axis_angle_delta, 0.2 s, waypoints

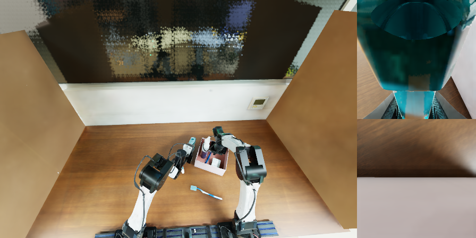R 442 -252 34, 25 -12 -96, -39 -92 1, 31. L 457 -61 47, 79 -51 -34, -54 -84 0, 29. Camera -64 55 897, 70 -4 -71, -5 -100 1

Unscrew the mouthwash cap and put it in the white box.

right position: 0.0 0.0 0.0; rotation: 0.66 -0.20 -0.73 0.1; gripper: 4.2
left position: -0.1 0.1 0.0; rotation: 0.84 0.39 -0.38 0.4; gripper: 6.0
